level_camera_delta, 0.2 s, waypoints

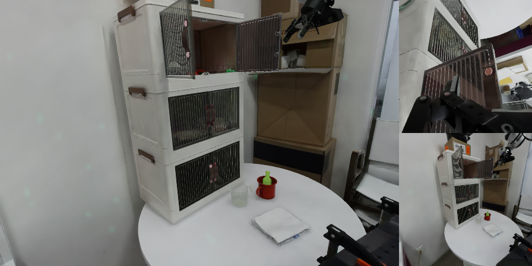R 361 -88 899, -61 78 -13, 20 0 -98, 87. Camera 601, -2 28 96, 100 6 0

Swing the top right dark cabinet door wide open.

R523497492500499500500
